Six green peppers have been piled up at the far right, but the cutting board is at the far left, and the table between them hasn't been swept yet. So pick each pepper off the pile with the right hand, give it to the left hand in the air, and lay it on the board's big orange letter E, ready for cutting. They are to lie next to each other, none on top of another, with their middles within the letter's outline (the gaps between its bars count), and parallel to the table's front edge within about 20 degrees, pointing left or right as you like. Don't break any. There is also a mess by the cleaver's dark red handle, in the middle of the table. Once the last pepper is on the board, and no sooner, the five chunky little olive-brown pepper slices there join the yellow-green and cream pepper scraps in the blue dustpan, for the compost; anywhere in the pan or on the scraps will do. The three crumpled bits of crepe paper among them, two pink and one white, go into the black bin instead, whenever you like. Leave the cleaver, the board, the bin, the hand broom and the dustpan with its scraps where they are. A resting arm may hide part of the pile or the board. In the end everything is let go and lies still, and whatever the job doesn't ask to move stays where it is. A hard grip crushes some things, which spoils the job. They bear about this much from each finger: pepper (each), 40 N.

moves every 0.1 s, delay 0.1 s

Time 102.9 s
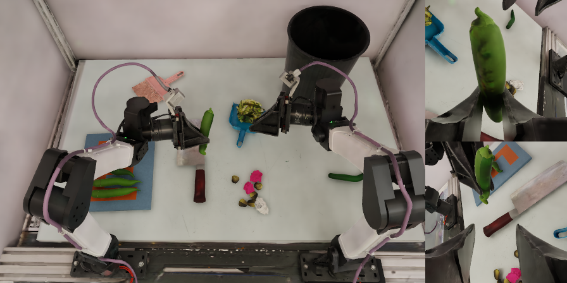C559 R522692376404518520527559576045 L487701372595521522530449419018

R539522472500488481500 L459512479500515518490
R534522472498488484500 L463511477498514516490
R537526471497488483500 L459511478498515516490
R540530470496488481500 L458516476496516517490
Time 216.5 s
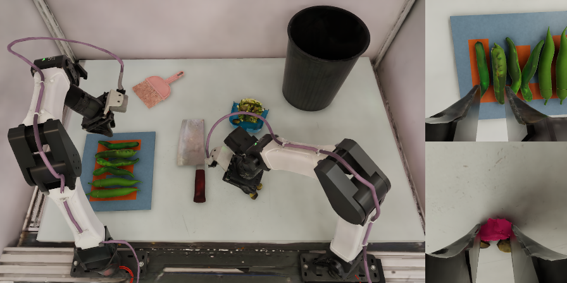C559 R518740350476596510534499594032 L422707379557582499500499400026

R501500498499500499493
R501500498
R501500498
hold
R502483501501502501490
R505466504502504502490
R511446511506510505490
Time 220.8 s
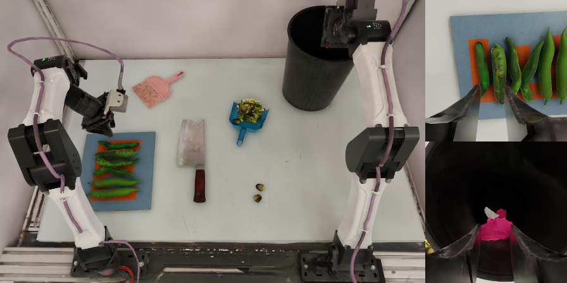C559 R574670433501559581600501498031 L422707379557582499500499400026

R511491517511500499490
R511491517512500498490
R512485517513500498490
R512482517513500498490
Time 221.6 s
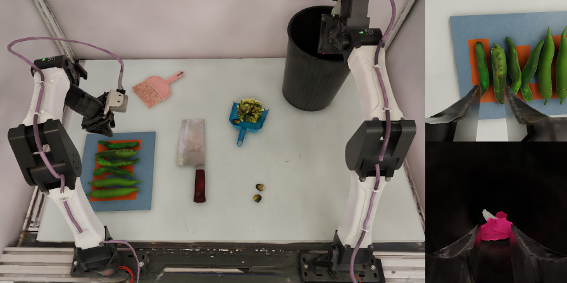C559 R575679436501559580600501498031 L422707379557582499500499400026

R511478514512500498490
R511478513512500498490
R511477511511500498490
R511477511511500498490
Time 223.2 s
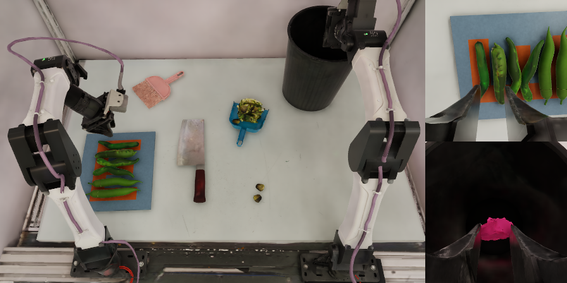C559 R578673440501550587600499499031 L422707379557582499500499400026

R500503500
R500505499
R500505499
R501505499
R500505499
R500505499
R500505499
R500505499498500501515
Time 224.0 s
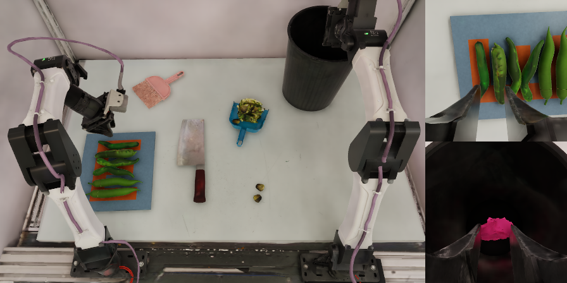C559 R578673440501549587600499499031 L422707379557582499500499400026

R500505500498500501515
R500504500499500500513
R500504501
R499504501
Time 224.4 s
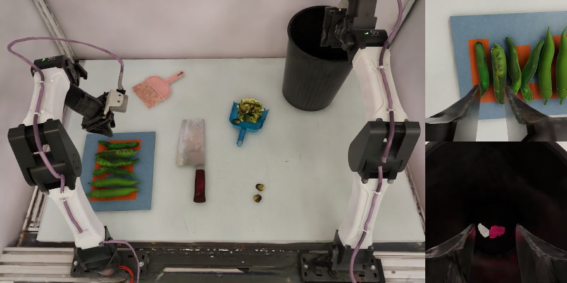C559 R578673439501550587600499499045 L422707379557582499500499400026

R500504501
R500504501
R499487497
R498471492
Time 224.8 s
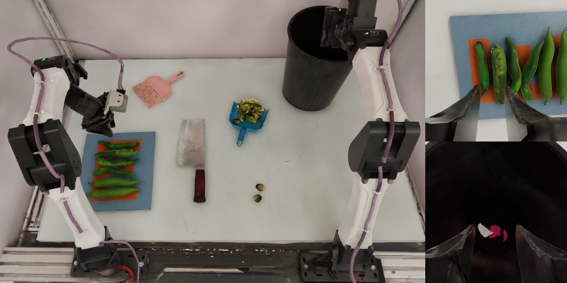C559 R578673439501550586600499499045 L422707379557582499500499400026

R492459474
R487457457
R483479445495500500500
R480485439495501501500
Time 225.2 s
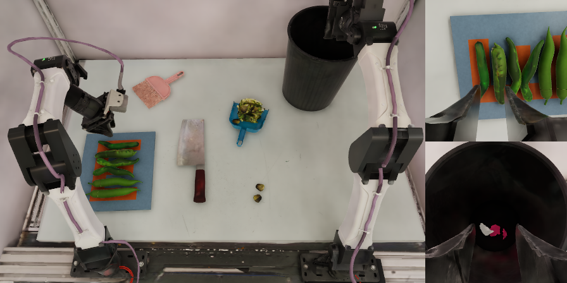C559 R576662432501550587600499499045 L422707379557582499500499400026

R481487442497502501500
R488492459
R489499462496504501500
R489505462493506501500
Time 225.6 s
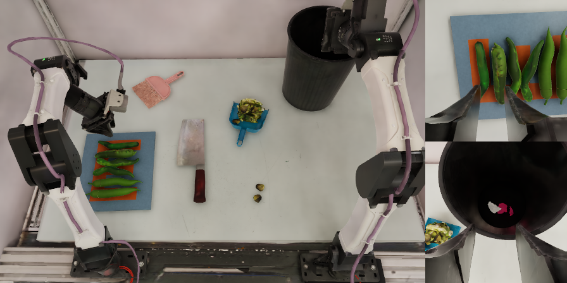C559 R572658419500551586600500499045 L422707379557582499500499400026

R487512454490507502500
R489507460492506502500
R490507459492506502500
R490510458492508502500
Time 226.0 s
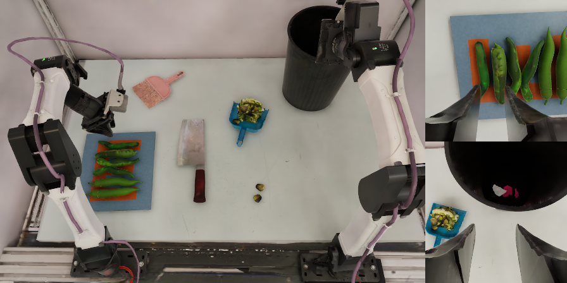C559 R568660409502557582600502496045 L422707379557582499500499400026

R486518453490508502500
R488517461491507501500
R489517462491507501500
R491520463491508501500
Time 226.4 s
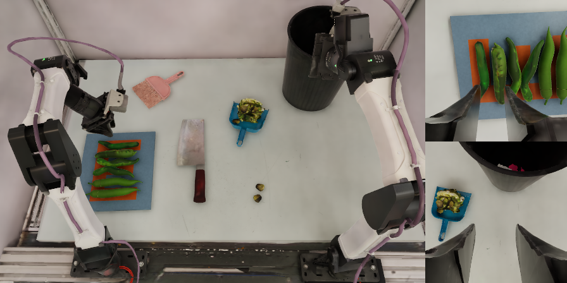C559 R563663397504563578600504491045 L422707379557582499500498400026

R488527458489509501500
R490522464491507501500
R490521466492508501500
R491524466492509501500
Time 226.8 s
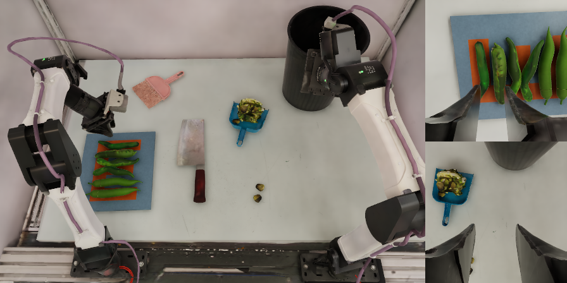C559 R558669389506569572599505487045 L422707379557582499500498400026

R487530462490509501500
R490525468492508500500
R491525470492508500500
R492527470492509500500
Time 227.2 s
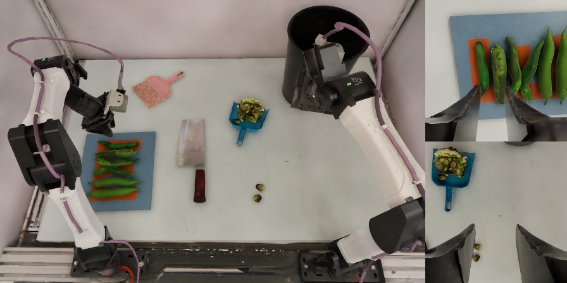C559 R553676380507574567598506483045 L422707379557582499500498400026

R489533465490509500500
R492526471492508500500
R493527472492508500500
R493529472492509499500
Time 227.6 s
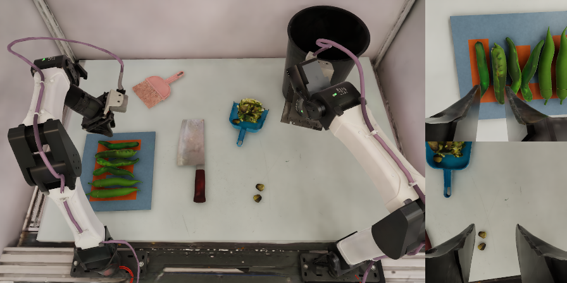C559 R548684373508579560597507478045 L422707379557582499500498400026

R489535468491509499500
R492529473492508499500
R493529474492508499500
R494530475492509499500
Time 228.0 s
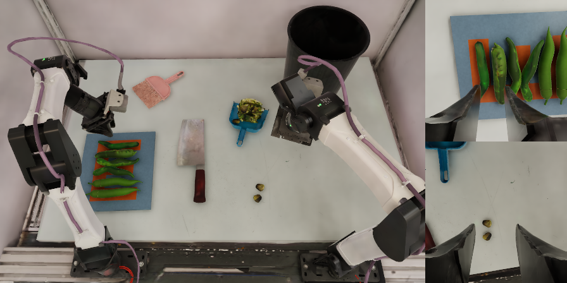C559 R543693366509584553596507472045 L422707379557582499500498400026

R490537470491509498500
R493531475492507498500
R493533476492508498500
R493536477491508498500
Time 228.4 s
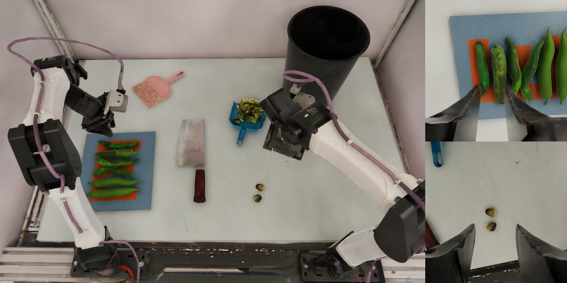C559 R538700359510588547594507467045 L422707379557582499500498400026

R489543473489508498500
R490537478491506498500
R489536479491507499500
R488537479491507500500
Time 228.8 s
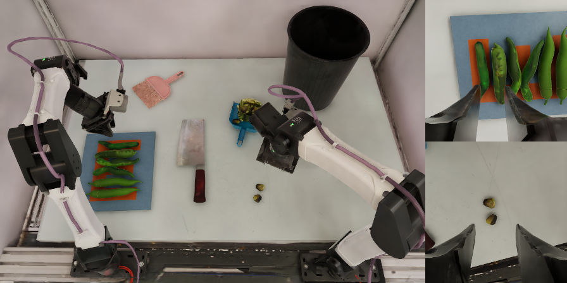C559 R535709354513591540592504462045 L422707379557582499500498400026

R486541475490507500500
R489537477491506500500
R492534480492506500500
R494529485493505500500
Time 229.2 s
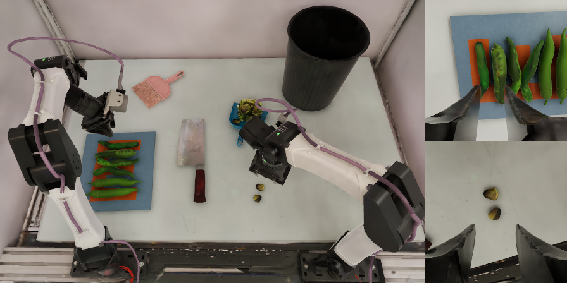C559 R531719348513594532590503456045 L422707379557582499500498400026

R496528486493505500500
R497527486493503499500
R499523486494503498500
R499520487494502498500
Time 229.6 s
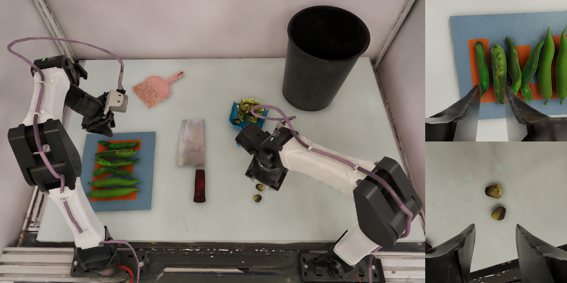C559 R528725347512595529588504453045 L422707379557582499500498400026

R500519487494502498500
R502518487494501497500
R503518486494501497500
R503518486494501497500
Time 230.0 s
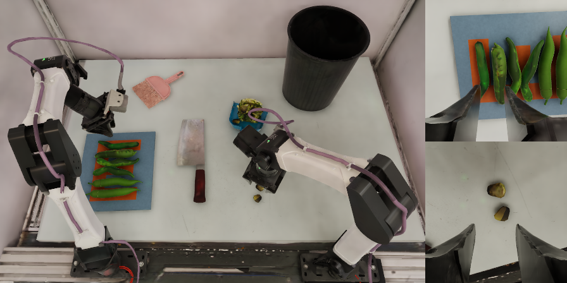C559 R527728346511596527587504451045 L422707379557582499500498400026

R504516486495501496500
R505513487495501496500
R506510488496500496500
R507509489496500496500
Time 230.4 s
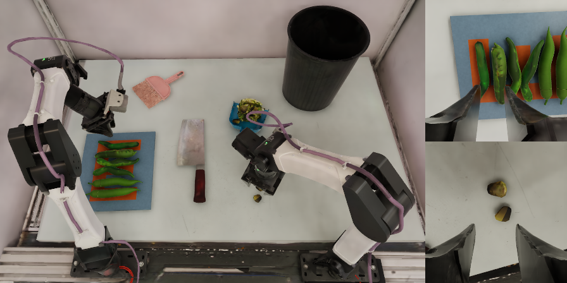C559 R526729345510596526587504451045 L422707379557582499500498400026

R507509489496500496500
R508509489496500495500
R507508490496500496500
R506506492497500496500
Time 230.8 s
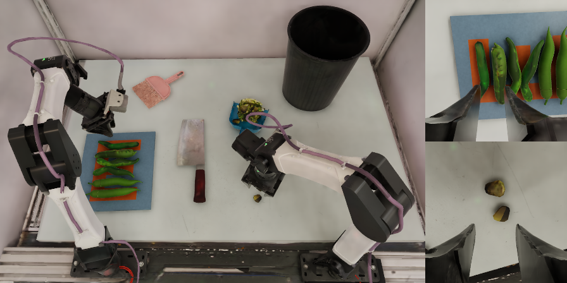C559 R527731344511596524587502451045 L422707379557582499500498400026

R505502495498500497500
R503500497
R503500498
R502500499
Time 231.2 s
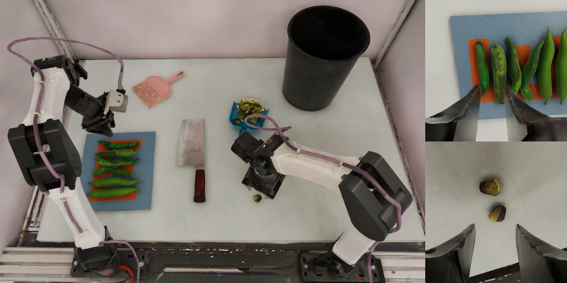C559 R527732343513597523587500450045 L422707379557582499500498400026

hold
hold
hold
R500499502
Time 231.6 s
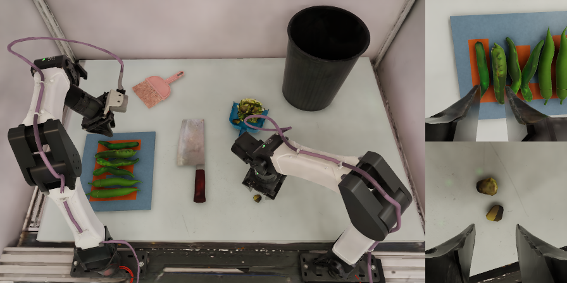C559 R528732343514597522587499450045 L422707379557582499500498400026

R500499502
R500499502
R500499502
R500499502
R500499502
R499506501501503500500
R498512500501506500500
R498513499501507501500
R498515498500506501500
R498513500501504502500
R496513502501503502500
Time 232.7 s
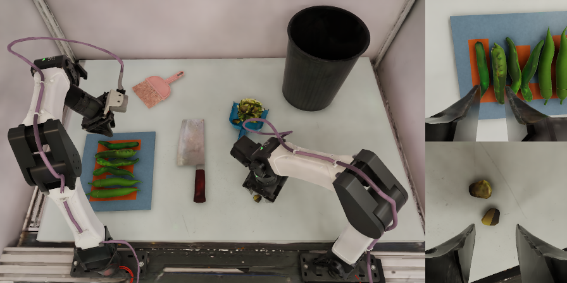C559 R528735342517597520584497446045 L422707379557582499500498400026

R496513502502503502500
R496512502502502502500
R496512501502502502500
R497510501
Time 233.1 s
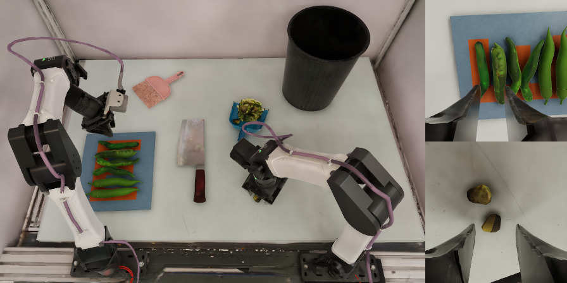C559 R528738342517597520583497444045 L422707379557582499500498400026

R497507502
R497505502
R497503502
R498503501
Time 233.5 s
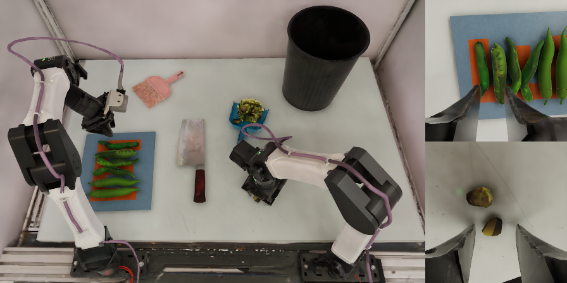C559 R528740342516597520583498444045 L422707379557582499500498400026

R499503501
R499502501
hold
hold
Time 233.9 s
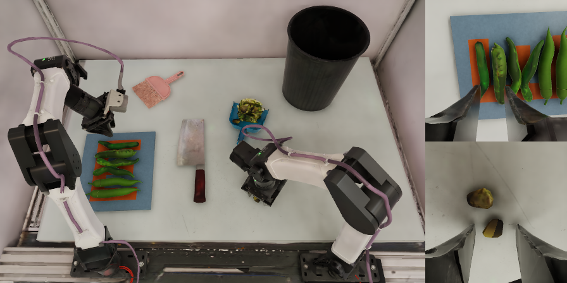C559 R527740342516597521582499443045 L422707379557582499500498400026

hold
hold
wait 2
R501500499499500500493
R500500499499500500493
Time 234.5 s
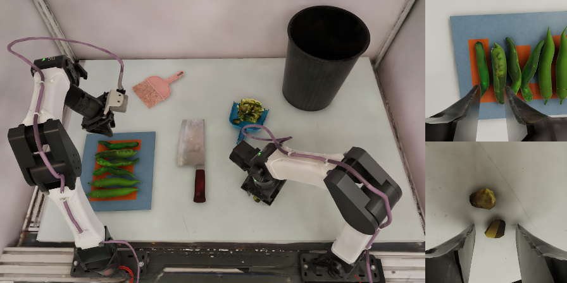C559 R527740342515596521582499443044 L422707379557582499500498400026

R500500499499500500486
R501500499499500500486
R500500500500500500486
R500500500500500500486
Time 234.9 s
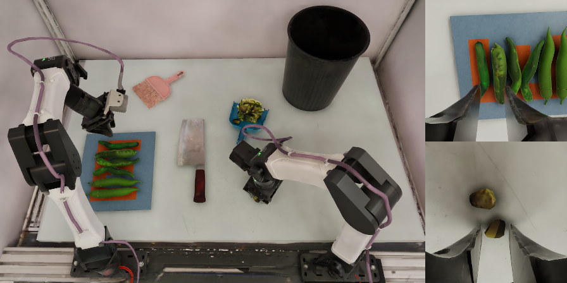C559 R527740342515596521582499443027 L422707379557582499500498400026

R500500500500500500486
R500500500500500500487
R500500500500500500487
R500500500500500500493
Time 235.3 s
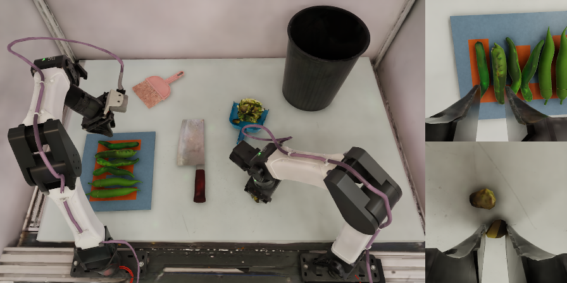C559 R527740342515596521582499443021 L422707379557582499500498400026

R500500500500500500493
R500500500500500500493
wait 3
R500484505501499499490
R500467509503498499490
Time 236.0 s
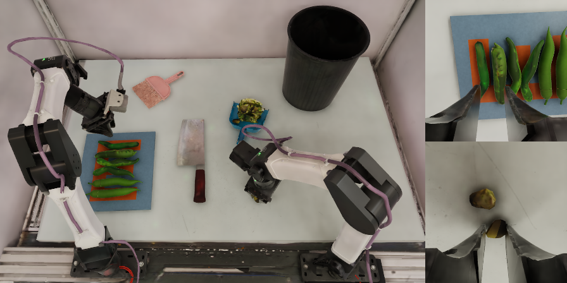C559 R527740342515596521582499443021 L422707379557582499500498400026

R499453527508495497490
R498443545513492495490
R500449554515490494490
R506461554514490492490
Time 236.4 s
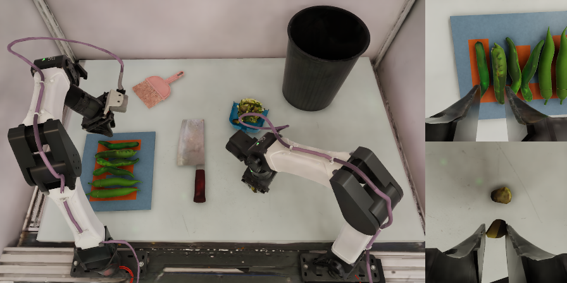C559 R524730349515595528584502447021 L422707379557582499500498400026

R510474549511490491490
R510486534507492491490
R506488537507492492490
R503487541509492493490
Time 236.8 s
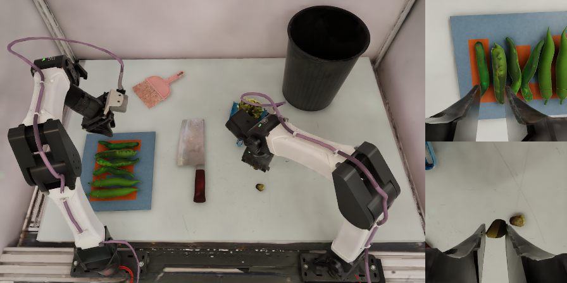C559 R526724362518590539588502453021 L422707379557582499500498400026

R501485552511491493490
R501486544511493495490
R500486547512493496490
R498486549513492496490
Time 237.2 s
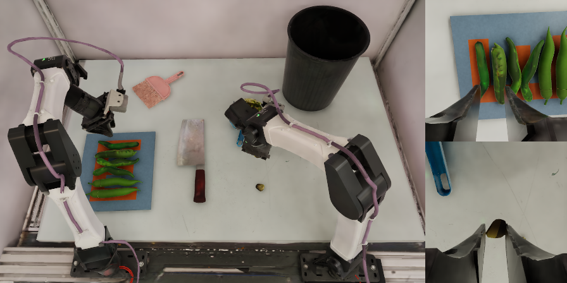C559 R527723372521587544591499459021 L422707379557582499500498400026

R497485559514491496490
R497486550513493497490
R498486551513493497490
R497486552514493497490
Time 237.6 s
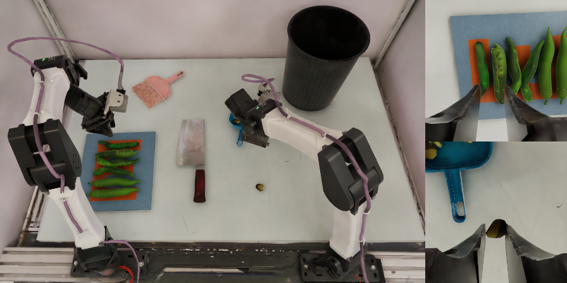C559 R527722383521583552594498465021 L422707379557582499500498400026

R496486559515493497490
R498492559513495498490
R499495554510496499490
R499495545508497500490
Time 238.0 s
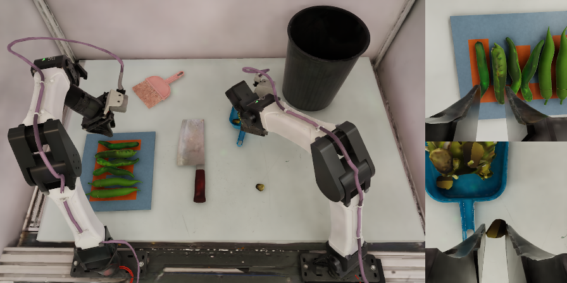C559 R526724394521579558595497470021 L422707379557582499500498400026

R498497533507498500490
R497499522507498501490
R495498517507499502490
R496500515506499502490
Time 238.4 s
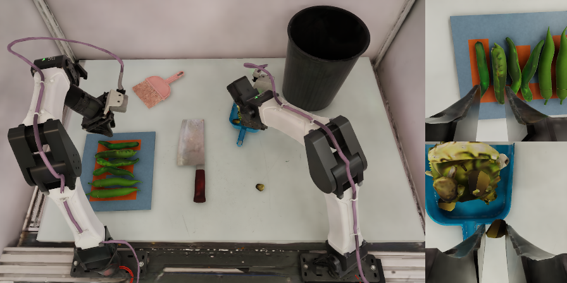C559 R527726401521577560596497471021 L422707379557582499500498400026

R498504511505499501490
R500507509503500500490
R500508508503500500490
R500507509503500501490
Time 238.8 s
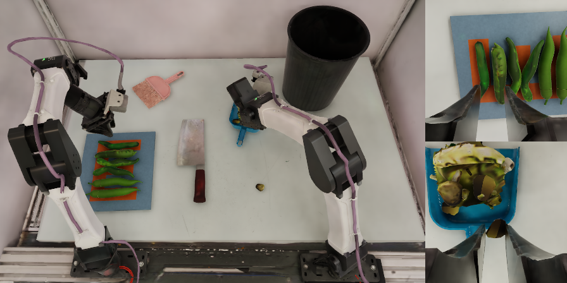C559 R526728402520577561596497471021 L422707379557582499500498400026

R500504509504500501490
R500503509504500501490
R499503509504500501490
R499501509504500501490
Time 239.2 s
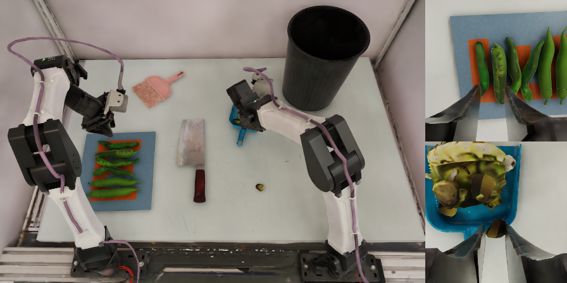C559 R526730402520576561596498471021 L422707379557582499500498400026

R500500508503500501490
R500498508503500501490
R500498508503500501490
R499498508503500501490
R500498508503500501490
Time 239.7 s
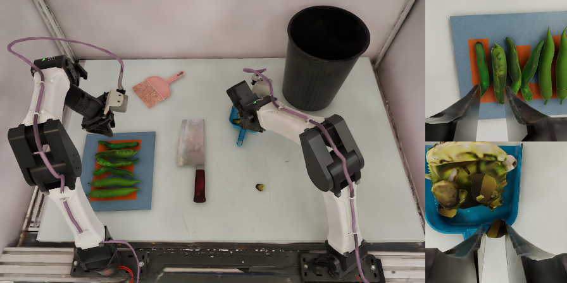C559 R526731402520576562596498471021 L422707379557582499500498400026

R500498507503500500490
R501498506
R501499504
R502499502
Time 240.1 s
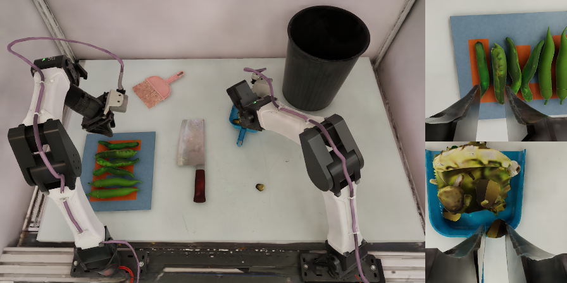C559 R525731404519575563596499472021 L422707379557582499500498400026

hold
hold
hold
hold
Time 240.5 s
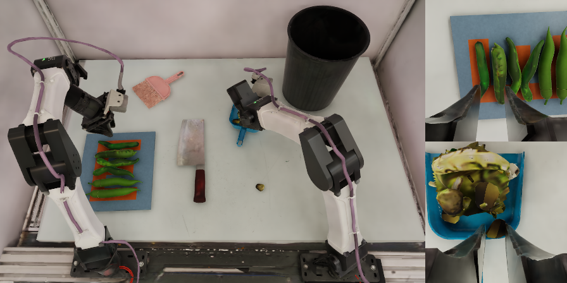C559 R526731404520575564596499471021 L422707379557582499500498400026

hold
R499498500500500500523
R499498500500500500524
R499493500500500500520
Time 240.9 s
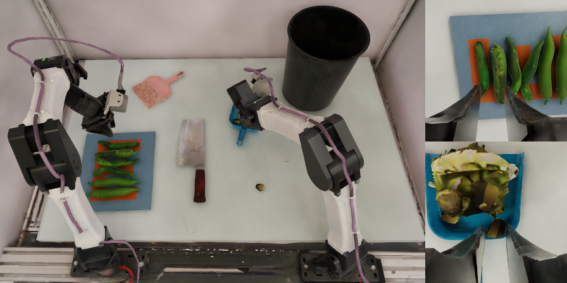C559 R526731404520574564596499471032 L422707379557582499500498400026

R499489500
R499481500
R499474500
R499470486498500502500
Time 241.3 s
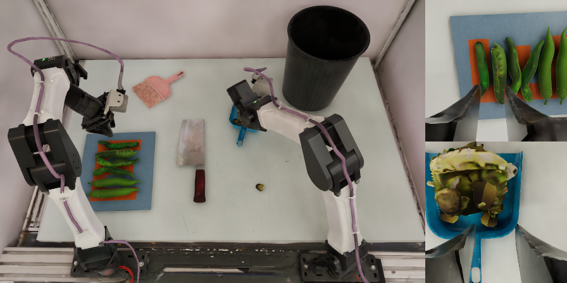C559 R526729404521575563596498471044 L422707379557582499500498400026

R501470471496500503500
R501473467495500503500
R501477458493501505500
R498485451490501506500
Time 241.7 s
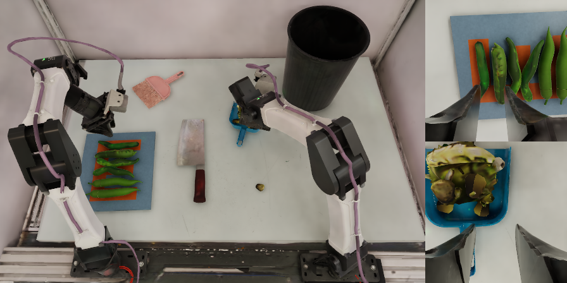C559 R528724400522576561595497470044 L422707379557582499500498400026

R497495441487500507500
R496497450488500506500
R495496451488500507500
R495496451488501508500
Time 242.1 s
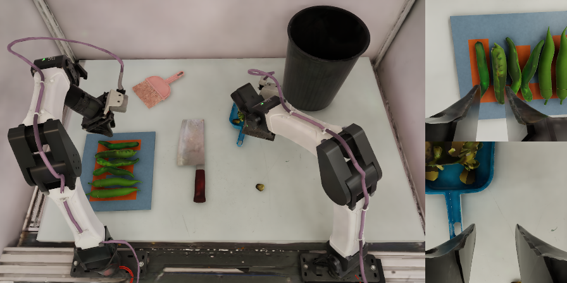C559 R529723387520582554595496470044 L422707379557582499500498400026

R497499442486501508500
R496497450488501507500
R495498450488501508500
R496501449487502508500
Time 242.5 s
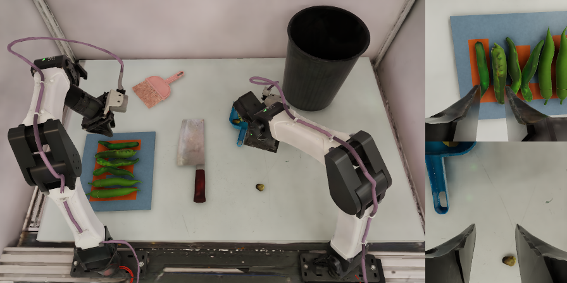C559 R530724376518587546595497469044 L422707379557582499500498400026

R498504443486502507500
R497502450488501506500
R496504458489501507500
R496507465490501507500
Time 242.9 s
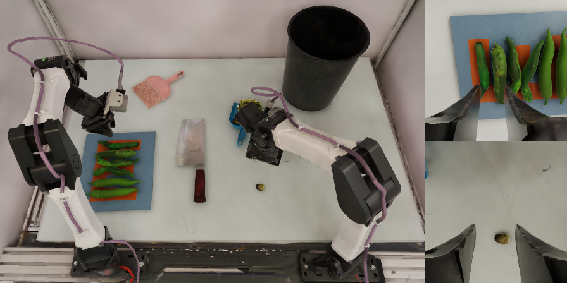C559 R531726366516591538595497468044 L422707379557582499500498400026

R497509468490501506500
R496508472491501506500
R494504476493501506500
R493502479494501506500
